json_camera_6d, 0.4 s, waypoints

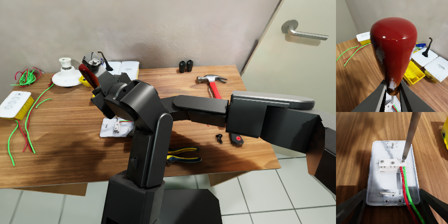R -141 53 567, -78 33 53, -1 -85 52, 79. L -186 -58 408, -75 -23 62, 56 -70 43, 18. Base. Camera 525, 0 -53 -85
{"right": {"position": [-0.141, 0.053, 0.567], "rotation": [-0.629, -0.404, -0.664, -0.007, -0.851, 0.525], "gripper": 0.079}, "left": {"position": [-0.186, -0.058, 0.408], "rotation": [-0.335, -0.672, -0.660, 0.564, -0.704, 0.431], "gripper": 0.018}, "base": [0.000, 0.000, 0.000]}

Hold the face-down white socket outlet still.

{"right": {"position": [-0.139, 0.052, 0.568], "rotation": [-0.632, -0.405, -0.660, -0.005, -0.850, 0.526], "gripper": 0.075}, "left": {"position": [-0.187, -0.058, 0.409], "rotation": [-0.338, -0.669, -0.662, 0.564, -0.707, 0.428], "gripper": 0.000}, "base": [0.000, 0.000, 0.000]}
